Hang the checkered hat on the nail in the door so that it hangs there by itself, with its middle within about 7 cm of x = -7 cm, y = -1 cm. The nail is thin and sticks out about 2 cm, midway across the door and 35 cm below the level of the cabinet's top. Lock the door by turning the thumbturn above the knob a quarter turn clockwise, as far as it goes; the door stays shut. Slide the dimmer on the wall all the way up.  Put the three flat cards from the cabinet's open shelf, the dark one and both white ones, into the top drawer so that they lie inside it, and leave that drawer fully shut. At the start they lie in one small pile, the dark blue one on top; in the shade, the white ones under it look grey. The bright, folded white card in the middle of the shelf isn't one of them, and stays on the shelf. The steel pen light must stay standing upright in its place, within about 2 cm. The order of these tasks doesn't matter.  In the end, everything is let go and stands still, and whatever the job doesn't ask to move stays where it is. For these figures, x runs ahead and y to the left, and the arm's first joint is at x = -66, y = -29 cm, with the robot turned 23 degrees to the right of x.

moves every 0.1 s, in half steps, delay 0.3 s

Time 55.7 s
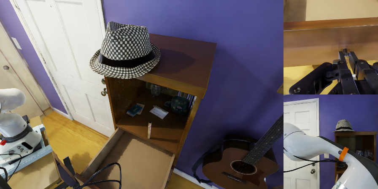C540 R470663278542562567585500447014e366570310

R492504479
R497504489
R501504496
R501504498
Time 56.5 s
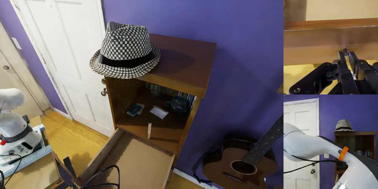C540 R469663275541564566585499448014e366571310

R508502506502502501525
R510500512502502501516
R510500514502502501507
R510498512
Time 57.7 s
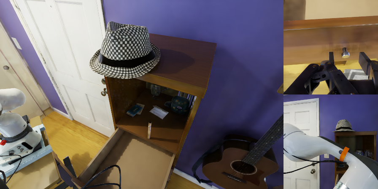C540 R469663274540565565585500447048e366571310

R495442497505500496500
R490406495507498494500
R489368512510496493500
R490344530514494492500
R500360577515490493495
R511388620515486493495
R521428654515484495492
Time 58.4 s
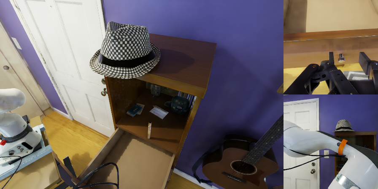C540 R469650274541562567585499448048e364567311

R521458675516484497500
R521476682514484498492
R520484678512486498500
R520488671510488497493e504450570
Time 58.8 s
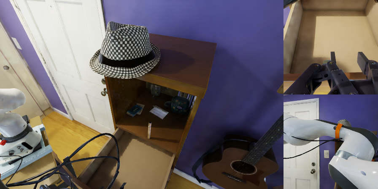C540 R475635295537555575590500456039e363560318

R519490668509490495500e504454568
R520492665509490495493
R517494662507488494500
R518494659506488492493
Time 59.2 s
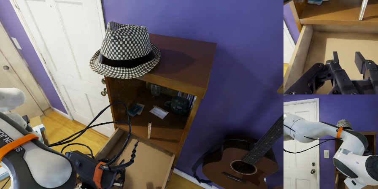C540 R481634318532550580592502462031e365556324

R520494659506488492500
R522494656505488490494
R521494653507488489500
R518494630505490490494
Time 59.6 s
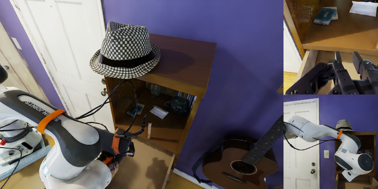C540 R487633347526546585595503469024e369554332

R514494611506490492500
R507496573504494493500
R505498544502496493500
R501500518502498493500
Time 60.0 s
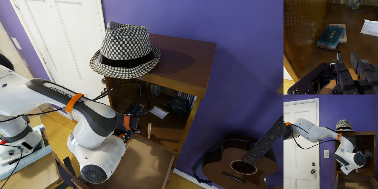C540 R491633368522542588597502475018e371553337

R500500506
hold
hold
Re488502472
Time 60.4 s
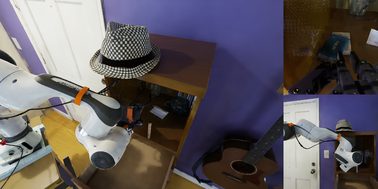C540 R491632372521542588597502476018e372553338

Re480510446
R493502498e472520421
R491502492e469528409
R495500491e472534412
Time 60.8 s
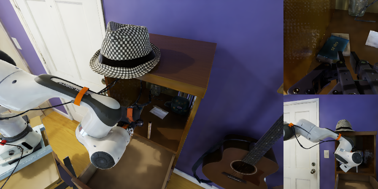C540 R492632373522541589597500476018e371554335

R501498496
R504496501
R506496505
R504494505
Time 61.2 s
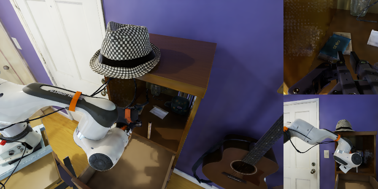C540 R490633371522540589597499477018e368557326

R502492501
R501494498
R500496492
R500498492
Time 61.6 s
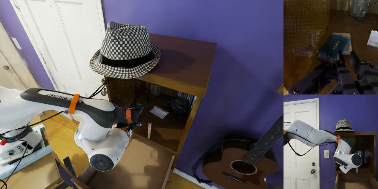C540 R491633373522540589597500477018e367559322

R498498494
hold
hold
hold
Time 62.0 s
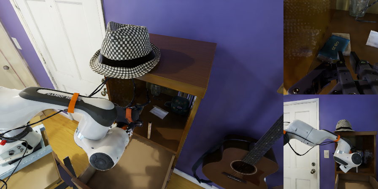C540 R491633371522540589597499476018e367559322

hold
R513500523501500504500
R525502543
R539504561500500506500
R551508572500500506500
R553514574502502506500
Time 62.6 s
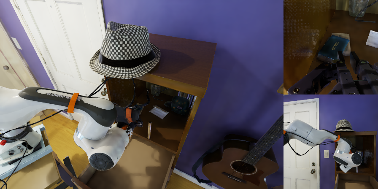C540 R492632374521541589597501476018e368559323

R554518569
R550522562503500503500
R547524559
R543524560
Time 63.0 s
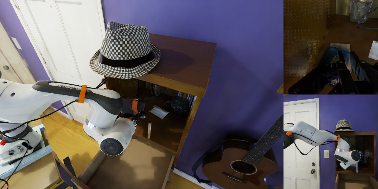C540 R497631386520541589597503477018e372561326

R542524565501498502500
R533522547
R530522539
R526522532500498500500
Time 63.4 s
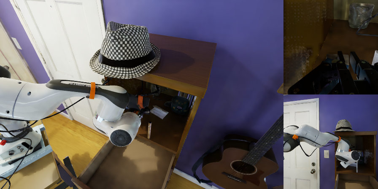C540 R501633394519541590597504478018e377564328

R521522523
R517524522500498500500
R512526519500496500500
R510524514
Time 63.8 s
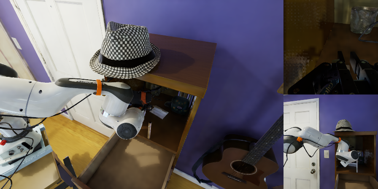C540 R503633400517541590598504480018e380566331

R508524514499496498500
R505524515499494498500
R505524515499494498500
R501526518501492498500
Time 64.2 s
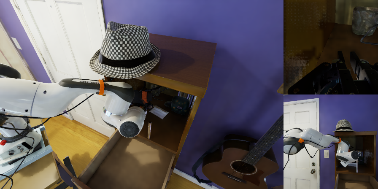C540 R504635402515541590598504482018e381568331

R497526520501492498500
R496526520501490498500
R495522518501490496500
R496520514501492496500
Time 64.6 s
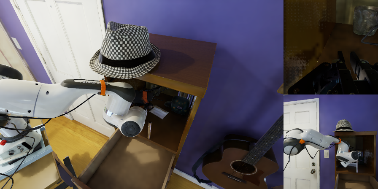C540 R504636404514541590598504483018e382569331

R497518511501492496500
R497518511499494496500
R497518509499494496500
R497518509499494496500
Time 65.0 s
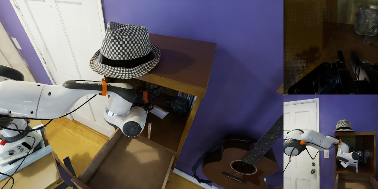C540 R504637405513541590599504484018e383570332

R497516509501494496500
R497512509
R495508506
R495504504
R496502501
R496500501
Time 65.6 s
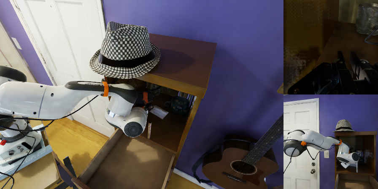C540 R504639406512540591599503486018e384571332

R496500501
R498504501501500502500
R501508498499502504500
R501512498
R501514498
R503514497
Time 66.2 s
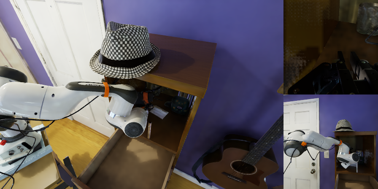C540 R504639406512540591599502486018e384572332

R503514497
R503512497
R505510494
R502506491
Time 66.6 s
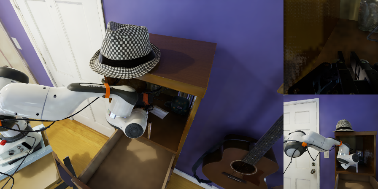C540 R503642406511540591599503487018e385572333

R498506486
R492506479498500501500
R486506473498498501500
R479506465498496501500
R473506458496494501500
R469506451496492501500
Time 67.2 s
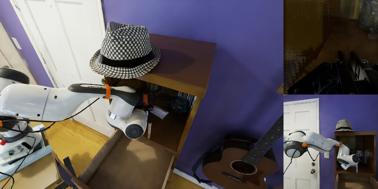C540 R503642406511540591599503487018e385573332

R466506448494490502500
R467506445494492502500
R472508448494492502500
R475508451494494502500
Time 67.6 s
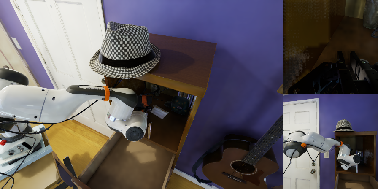C540 R499642402505540591600502493018e384573331

R482508460494498502500
R485508463494498502500
R484510461
R482510460494498502500
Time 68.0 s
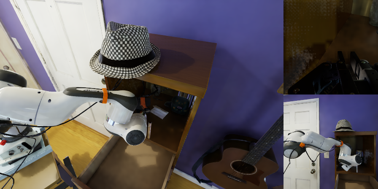C540 R497642399502540591600501497018e384573330

R481510458
R484510459496498501500
R487510462
R490510467
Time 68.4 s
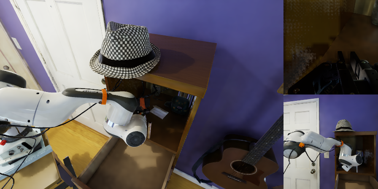C540 R495642397500540591600501499018e383573329

R493510471494502502500
R494510473494504502500
R494510475494504502500
R495510476494504502500
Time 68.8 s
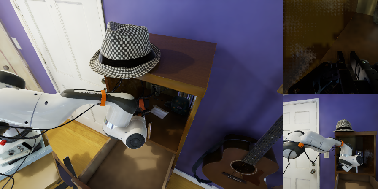C540 R495642396499540592600501501018e383573328

R496510478494504502500
R496510478494504502500
R490510466494504502500
R484510453494504502500
R478510442492504502500
R472510435492506502500
R472510435492508500500
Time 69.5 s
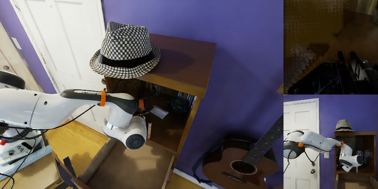C540 R494642394500540592600501500018e382573327

R473510437492510500500
R473510439492512500500
R474510441492514500500
R479510456494514502500
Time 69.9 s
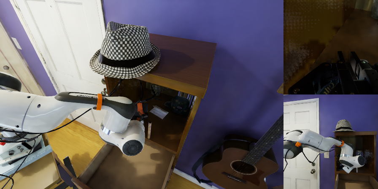C540 R493642386501542591600500498018e380571325

R482510460494512502500
R487510464496512501500
R490510466496512501500
R491510471496512501500
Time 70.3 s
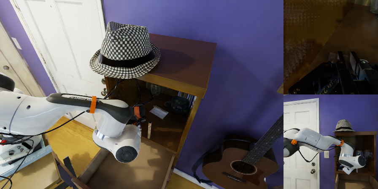C540 R491642381503543590600500496018e377569323

R491510469496510501500
R491510469496510501500
R490510467496510501500
R490510466496510501500
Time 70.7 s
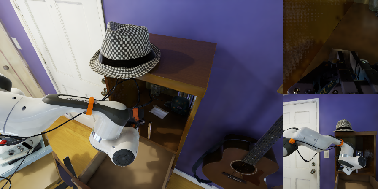C540 R490642378505543590600500495018e376568322

R490510466496510501500
R491510471498510501500
R491510478498508501500
R490510482498508501500
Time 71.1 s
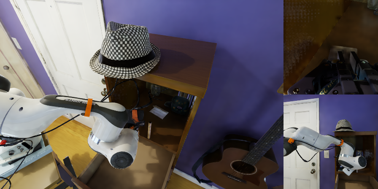C540 R490642376506543590600501493018e375568322

R491510484496508501500
R491510484496508501500
R491510484496508501500
R491510484496508501500
R491510484496508501500
R496500493496508501500
R502488501496508501500
R502482501496508501500
R502478501498508501500
R499458496499510504500
